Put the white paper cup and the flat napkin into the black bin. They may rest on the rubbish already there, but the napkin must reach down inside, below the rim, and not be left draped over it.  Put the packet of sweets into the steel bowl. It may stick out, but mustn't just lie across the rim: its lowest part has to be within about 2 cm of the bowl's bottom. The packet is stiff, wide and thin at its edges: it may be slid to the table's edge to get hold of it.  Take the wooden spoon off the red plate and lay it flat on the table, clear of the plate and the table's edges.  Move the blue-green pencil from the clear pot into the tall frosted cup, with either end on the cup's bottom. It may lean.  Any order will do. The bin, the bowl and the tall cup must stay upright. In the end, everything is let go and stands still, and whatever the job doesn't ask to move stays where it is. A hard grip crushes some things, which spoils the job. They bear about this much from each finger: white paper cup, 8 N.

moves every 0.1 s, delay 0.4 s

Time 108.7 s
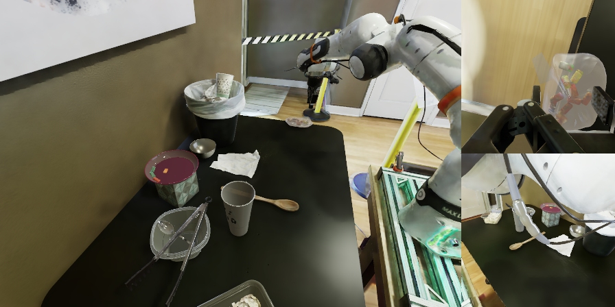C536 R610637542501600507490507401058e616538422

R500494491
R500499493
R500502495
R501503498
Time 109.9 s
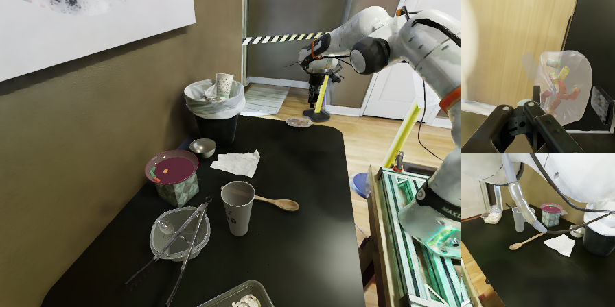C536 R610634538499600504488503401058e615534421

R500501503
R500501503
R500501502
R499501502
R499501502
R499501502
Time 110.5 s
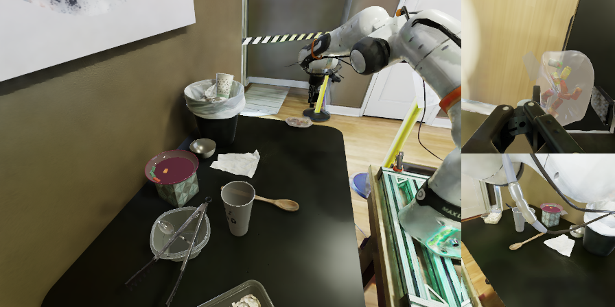C536 R610634539499600504488504401058e614534421

R500501501
R500502501e489511499
R500502501e477520497
R501502500e468530495
R498502499e466537494
R497503500499499497500e469543494
R499502502e476544495
R503500504
R505496506
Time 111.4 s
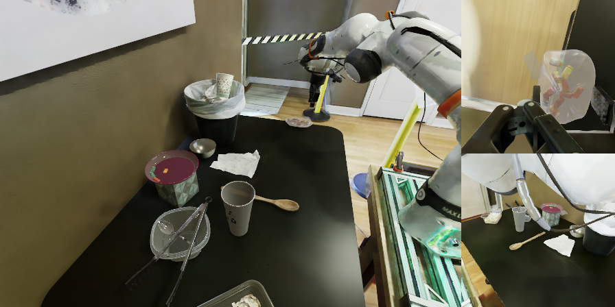C536 R610634539497600504486504401058e609538420

R503491505
R500485504501501504500
R497483503501501504500
R496487501501501504500
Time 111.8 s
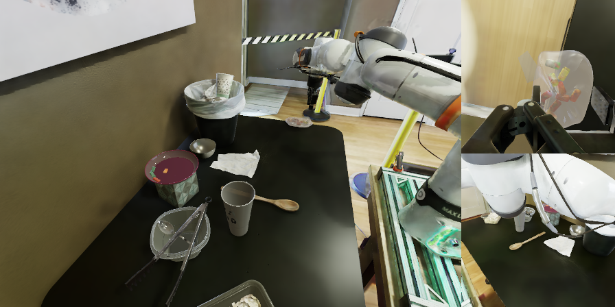C536 R609637538501600503488503401058e602550418

R495493499
R496497498
R498499497
R499500497
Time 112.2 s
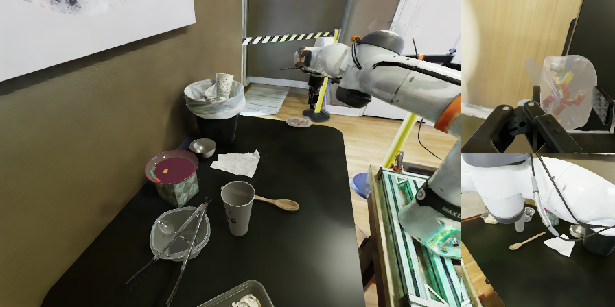C536 R611636540501600504488504401058e602552418

R499501497
R499501497
R498501497
R499500498
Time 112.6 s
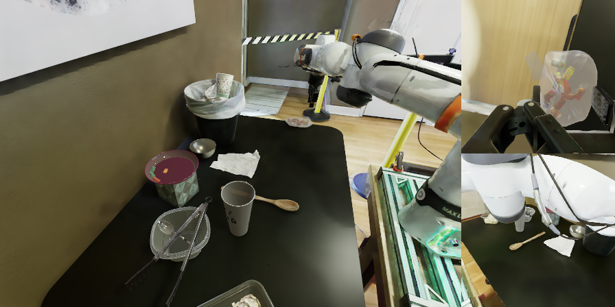C536 R610634540499600504488504401058e602551418

hold
hold
hold
R501500502
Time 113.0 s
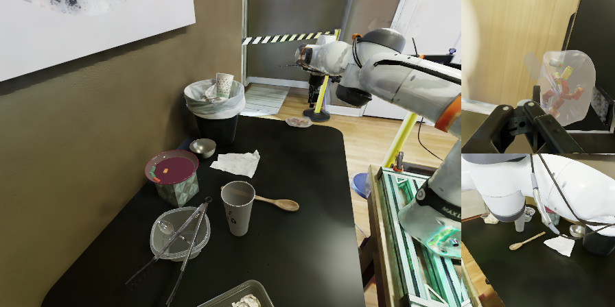C536 R610634539498600504487503401058e602551418

R501500502
R501500502
R501500502
R501500502
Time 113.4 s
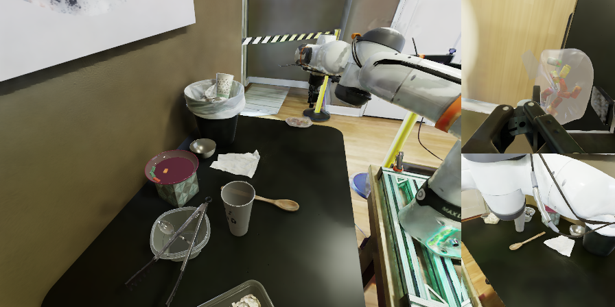C536 R609634539498600504487503401058e601550418

R501500502
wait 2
R501502500500501500500e501502501
R501507499499507503500e504503502
R501514497497515508500e507506504
R500521495496524514500e512509506
